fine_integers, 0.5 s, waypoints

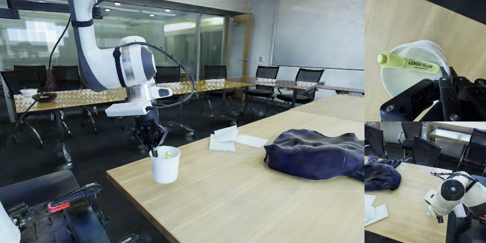R 426 169 110, 7 -16 -98, -40 90 -18, 7. Camera 99 -389 413, 59 75 -29, 79 -62 1
42558,16856,11008,-6362,30273,-2729,663

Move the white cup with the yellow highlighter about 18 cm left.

42579,25293,10949,-6062,30263,-2876,22
